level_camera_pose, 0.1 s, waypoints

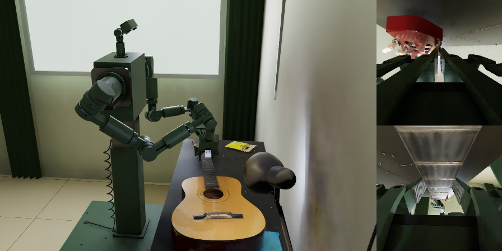R 90 806 1723, -3 77 64, -100 0 -4, 51. L 119 822 1978, 25 19 -95, 95 11 28, 4. Camera 891, 0 34 94, 100 0 0
R523701681497577564400500496051 L530705745525519405595511528004

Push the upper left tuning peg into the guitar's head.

R523701681498577564400500496044 L530706746522518404595516525002
